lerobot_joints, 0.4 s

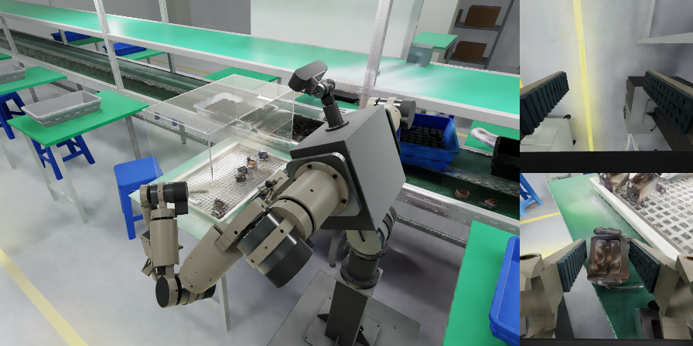R joints -69 101 85 -106 37 72 -65, 384 -50 28, 38 72 -58, 88 -47 0, 45. L joints -148 -72 118 -118 -39 133 -47, 371 455 91, -2 1 -100, 1 -100 -1, 75. Camera -255 806 923, 48 -67 -56, -81 -59 0
{"right_j1.pos": -69.5, "right_j2.pos": 100.6, "right_j3.pos": 85.1, "right_j4.pos": -106.3, "right_j5.pos": 37.0, "right_j6.pos": 71.9, "right_j7.pos": -64.9, "right_grip.pos": 59, "left_j1.pos": -147.7, "left_j2.pos": -72.4, "left_j3.pos": 117.6, "left_j4.pos": -118.2, "left_j5.pos": -39.0, "left_j6.pos": 133.0, "left_j7.pos": -47.1, "left_grip.pos": 100}

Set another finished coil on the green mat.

{"right_j1.pos": -68.3, "right_j2.pos": 101.4, "right_j3.pos": 85.0, "right_j4.pos": -110.5, "right_j5.pos": 35.3, "right_j6.pos": 76.3, "right_j7.pos": -61.6, "right_grip.pos": 63, "left_j1.pos": -147.7, "left_j2.pos": -72.4, "left_j3.pos": 117.6, "left_j4.pos": -118.2, "left_j5.pos": -39.0, "left_j6.pos": 133.0, "left_j7.pos": -47.1, "left_grip.pos": 100}
